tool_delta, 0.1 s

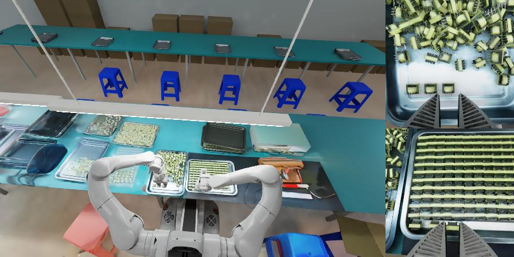R 96 1188 505, 1 95 32, 100 1 -6, 22. L -195 1213 520, 1 100 0, 100 -1 -8, 32. Camera 1260, 2 74 68, 100 -3 0

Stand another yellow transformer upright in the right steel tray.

R498501503499499501494 L499499505501499499499
